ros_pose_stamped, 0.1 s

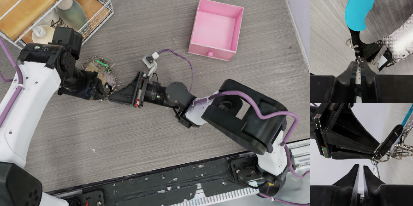R 298 107 108, 42 91 3, 8 0 -100, 9. L 317 151 91, -6 -4 -100, 89 -45 -3, 2. Camera 149 21 745, 16 -4 -99, -21 -98 1
right_pose: {position: {x: 0.2977, y: 0.1075, z: 0.1076}, orientation: {x: -0.683, y: 0.125, z: -0.183, w: 0.696}}
right_gripper: {position: 0.0090}
left_pose: {position: {x: 0.3172, y: 0.1510, z: 0.0909}, orientation: {x: 0.851, y: 0.525, z: -0.036, w: 0.003}}
left_gripper: {position: 0.0024}

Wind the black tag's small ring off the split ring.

right_pose: {position: {x: 0.2978, y: 0.1074, z: 0.1019}, orientation: {x: -0.689, y: 0.133, z: -0.181, w: 0.689}}
right_gripper: {position: 0.0085}
left_pose: {position: {x: 0.3157, y: 0.1500, z: 0.0988}, orientation: {x: 0.795, y: 0.605, z: -0.038, w: 0.020}}
left_gripper: {position: 0.0000}
